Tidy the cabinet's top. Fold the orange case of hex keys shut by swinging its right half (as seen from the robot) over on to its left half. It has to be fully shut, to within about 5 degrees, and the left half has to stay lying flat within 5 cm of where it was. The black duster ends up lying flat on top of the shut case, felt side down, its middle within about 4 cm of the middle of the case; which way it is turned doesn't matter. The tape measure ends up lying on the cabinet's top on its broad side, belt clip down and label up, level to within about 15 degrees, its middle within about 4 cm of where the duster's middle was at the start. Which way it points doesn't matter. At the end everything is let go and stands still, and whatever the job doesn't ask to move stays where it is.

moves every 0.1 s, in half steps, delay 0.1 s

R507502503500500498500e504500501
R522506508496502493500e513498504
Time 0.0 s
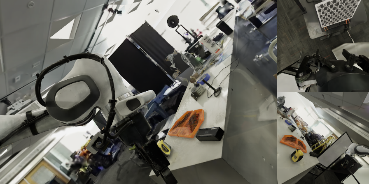C504 R466555340476595482464508593088e375453313

R549514519493504485500e528498509
R580520531487506474500e546496515
R608528548485508464500e564496526
R630532570483510456500e579498537
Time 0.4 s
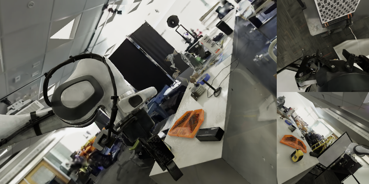C504 R475557344486597479467516593088e380453314

R645536593486510450500e590502551
R653538620491508445500e595506567
R652538647498504441500e596512581
R643538675504502438500e590518594
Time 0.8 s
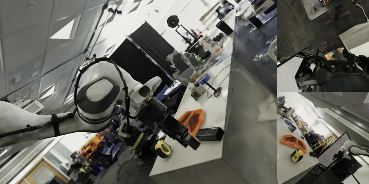C504 R493562358509596475475526593088e389453320

R624538701512496440500e584526603
R597540727519492443500e573532612
R565542744527486450500e559538619
R534542752532482455500e543542624
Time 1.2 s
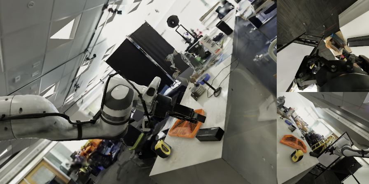C504 R510568394542589486480525595088e400457336

R505544748533478463500e527546625
R479544731535474471500e515548617
R460544708533474479500e505548607
R448542678530476486500e499544594
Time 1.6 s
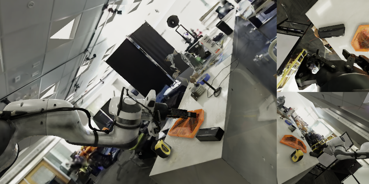C504 R505575431557582509470511595088e404462352

R446536648525478491500e493540579
R453528611519482494500e492532561
R472516573514488497500e494524542
R491506538507494496500e496514523
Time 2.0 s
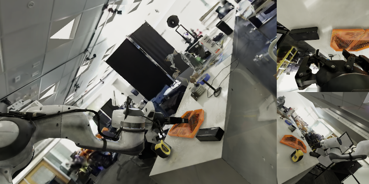C504 R496581449557579523461502592088e403467361

R505498515
R511494506
R511494502
R507494503
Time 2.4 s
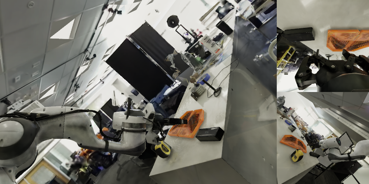C504 R495581453557578525459500591088e403468364

R504498501
hold
hold
hold
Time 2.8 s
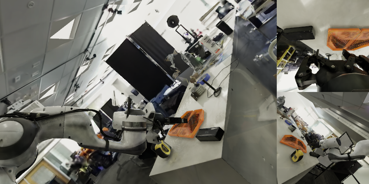C504 R496581453558578526459500591088e403468364

hold
hold
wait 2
R505520497500500502460
R509542496500500502460
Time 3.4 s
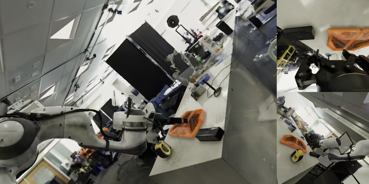C504 R496581453558578526459500591086e403469365

R511562496500502500460
R512568500500502500460
R511560504500500500460
R508548509500500500465
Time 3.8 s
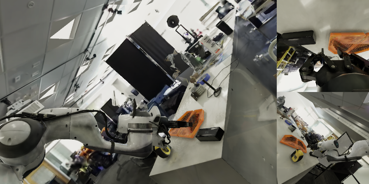C504 R497590451557578526459500591047e404473369

R508538509500500498474
R507530507500500498484
R507524507500500498494
R505518505
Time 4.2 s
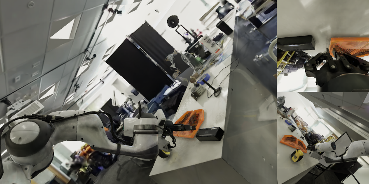C504 R497596452557578525459500591020e404477374

R505516503
R504516501
R502518502
R502516502
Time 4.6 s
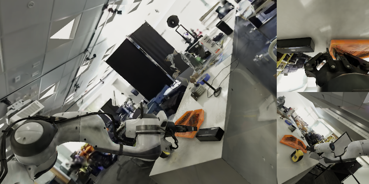C504 R498598452557578525459500591021e403479376

R502510502
R502506502
hold
hold
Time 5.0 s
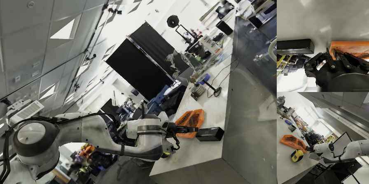C504 R498599453558578525459500591021e403480377

hold
hold
R500502500500500502479
R500502500500500502479
R500502500500500500481
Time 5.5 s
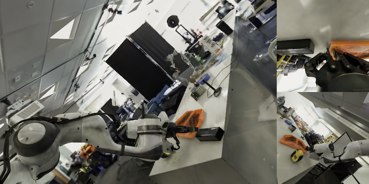C504 R498599453558578526459500591009e403480378

R500502500500500500491
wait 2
R498496500494500499500
R498488502489500496497
R498470502473500489497
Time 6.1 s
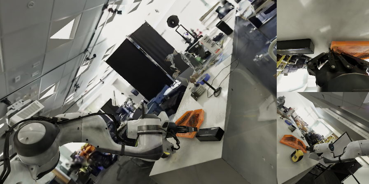C504 R498599453558578525459501591003e403480377

R496452503462500483497
R497430507447496478497
R500418508438492474497
R499412515431490471497
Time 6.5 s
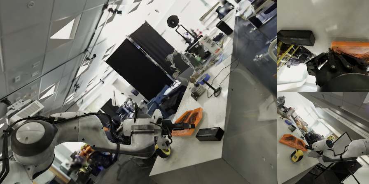C504 R499594454565575512460521589004e402478376

R498412519431488469497
R495416526429488469497
R496420531428490468497
R494428542430490465497
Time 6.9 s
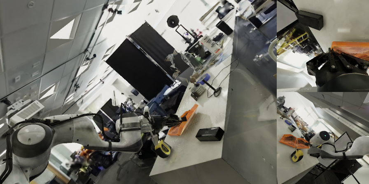C504 R499580458578561490462559571003e396479378

R492430551429490463497
R489436559429488461497
R486440564429488459497
R481448569430488457497
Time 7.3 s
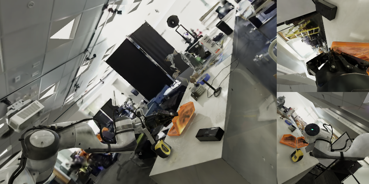C504 R496570466589541479472585545003e391487386

R478456572430488455497
R471468571432492455497
R467478568434496454497
R466488562441500459497
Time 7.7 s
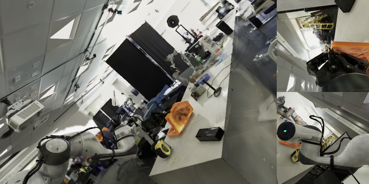C504 R492565476596517476487598518003e386498393

R467496558448502464497
R474504544460504471497
R480508533469504478497
R486516523481504487497
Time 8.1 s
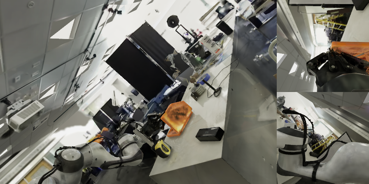C504 R486563484597494476505600494003e383514399

R489522518489504494497
R491524516496504499497
R491528516
R494526511
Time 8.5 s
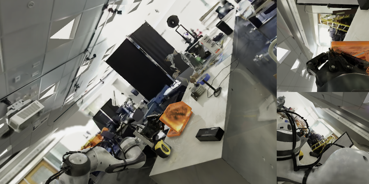C504 R484563488596486476511599487003e382522401

R497526505501504504497
R500524500501504506497
R504524497502504508497
R503524495502504508497
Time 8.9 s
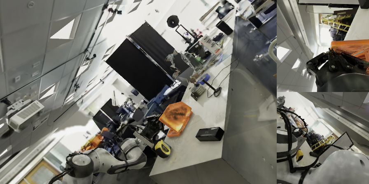C504 R483564489596485477513598486003e383525401

R505524495502504508497
R505524493502504508497
R505524493501504506497
R503524493501504506497
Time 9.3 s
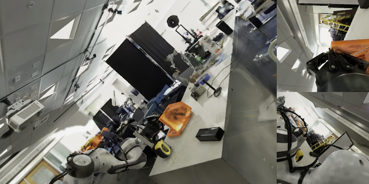C504 R483564489596485476512598487003e383526401

R503524493501502506497
R503524493501502506497
R502524491501502506497
R502524491501502506497
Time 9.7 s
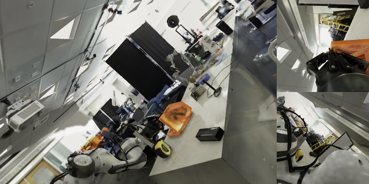C504 R483564489596485476512598487003e384526401

R503524493501502506497
R501522494501502506497
R499524496501502506497
R498524500501502506497
R495524503501502506514
R491526508501502506500
R488526513504502509500
R487516515506502509492
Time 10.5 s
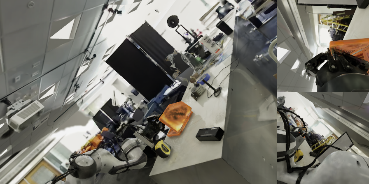C504 R483565490596486476511599487015e384528402

R485508517516502517488
R487508515523504524490
R492510510538504535500
R494504509549502543500
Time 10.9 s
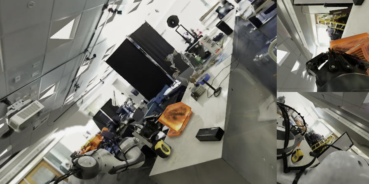C504 R481565493596494474505600496007e386528401

R497500507561500551516
R497498507570496555516
R493498497565496550532
R490490480553500542523
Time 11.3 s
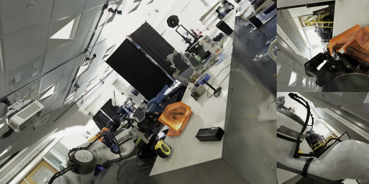C504 R483565497595520477486596524021e389520400

R484502471545502540532
R482512469540500537523
R476526474542500538523
R472536481545500540513
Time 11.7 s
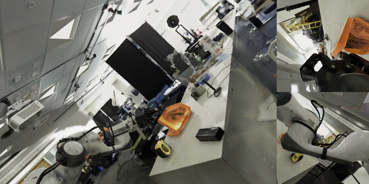C504 R485566498590541486470582548056e391507396

R463548489540500537519
R458554494535500534511
R454560497523502524516
R453562501512502518507
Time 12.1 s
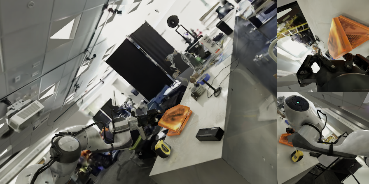C504 R483574501582557498457564564078e394501394

R456560503504502509506
R461560508
R471552510
R478540513
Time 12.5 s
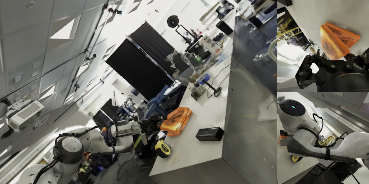C504 R477585503579562500454558567084e394504395

R479522516
R478506521
R475492526
R471482530
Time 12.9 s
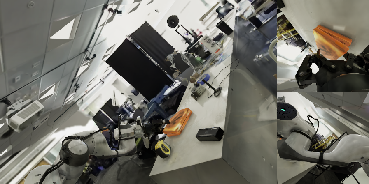C504 R475590506578562501453557567084e394508397

R477480519
R484482509494500499500
R490488500492500500500
R493492493492500500500
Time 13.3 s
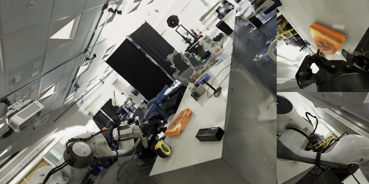C504 R473589510578562502454556569084e394512398

R492492491492500500500
R492492489492500500500
R492492491492500500500
R493494493
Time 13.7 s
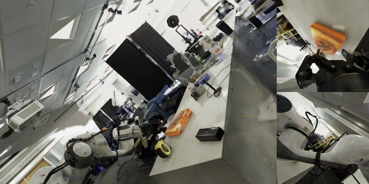C504 R473589510578562501454558568084e394512398

R493496495
R495498497
hold
hold
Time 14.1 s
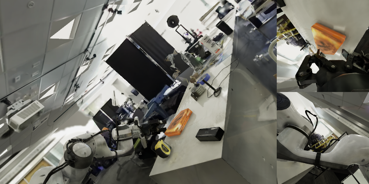C504 R472588509579562500454559566084e393512398

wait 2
R503466493499494504500
R504432489497488507500
R519410453495474517500
R518424445498472519500
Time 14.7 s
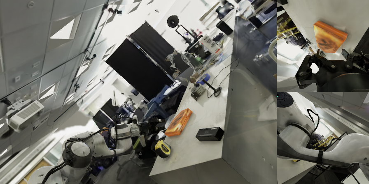C504 R473582510578563502450560563084e394506395

R527424401495460527500
R529434362491448535500
R530438327487436539500
R528456296484430544500
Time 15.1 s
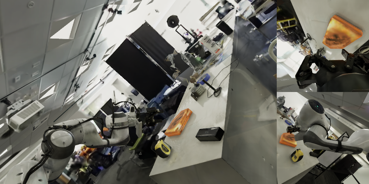C504 R481570502570570514434555552084e399489385

R516488285482432544500
R491516322487446535500
R487520352492450530500
R481514396496460521500
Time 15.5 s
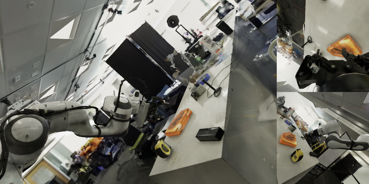C504 R490565474545585526411541521084e408470363

R494510399496460521500
R505504413497464517500
R521510400498462519500
R523510412499466515500
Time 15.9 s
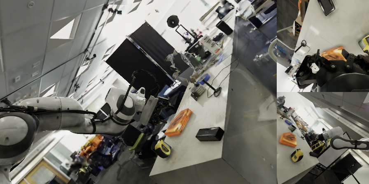C504 R490568463531590530405531504084e411466353

R531520392496460519500
R523516410495468515500
R531528390494460522500
R539542370493452526500
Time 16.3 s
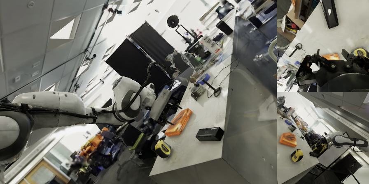C504 R495572449514594532403520484084e415464346

R546550364493450528500
R554554373495452526500
R549546411498462521500
R543538442499470516500
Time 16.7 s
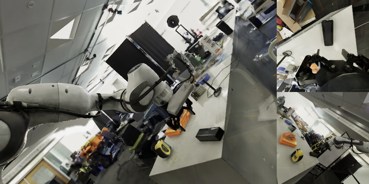C504 R500580424491596527410503457084e422466340

R532524477502482510500
R524512499503492505500
R520502506
R518498507
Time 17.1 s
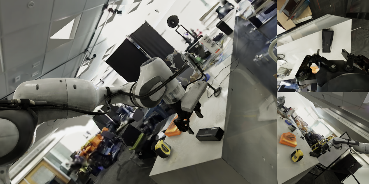C504 R501583421484595526414499449084e426468339

R519498502
R520500500
R518502498
R514502499
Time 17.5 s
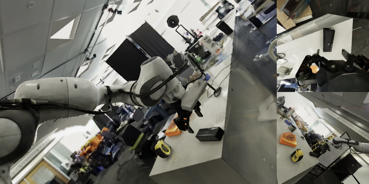C504 R502583422484595526414500449084e427469339

R506502501
hold
hold
hold
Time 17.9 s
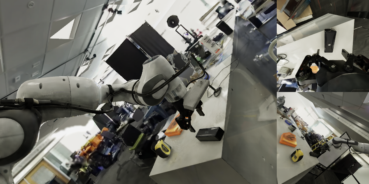C504 R504583422484595527413500450084e428470339

hold
hold
R499500496
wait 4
R498516498
R496532499498498500500
R494558501
R492580502500496498500
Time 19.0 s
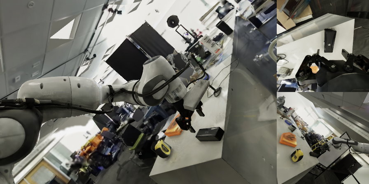C504 R503584422483595527414499449084e429470339

R497586505
R499584506
R501566506
R503552505
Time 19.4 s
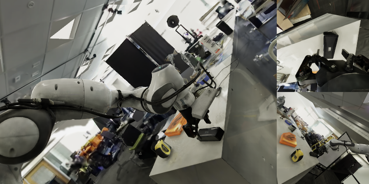C504 R502596422482595526414498449084e433474340

R505532503
R505520503
R505512503
R504508501
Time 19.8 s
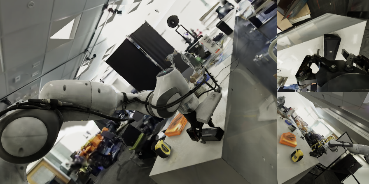C504 R502599422482595526414498449084e435476341

R504508501501498496460
R504508501501498496460
R502508502499498496460
R500508500499498496460
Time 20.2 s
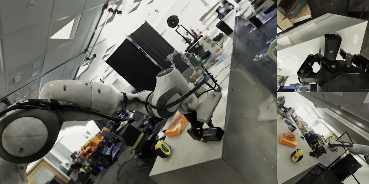C504 R503600422483595527414499448062e435476341

R500506498500500498460
R500504498500500500460
R499468496500506500460
R499434496500510500460
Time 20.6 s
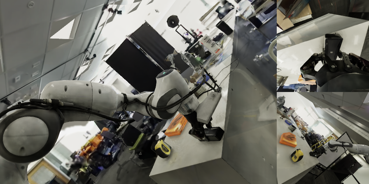C504 R503600423484595526415500448049e434475341

R495382517500522500460
R487338539500534502490
R469352592499548504490
R456382637499558506490
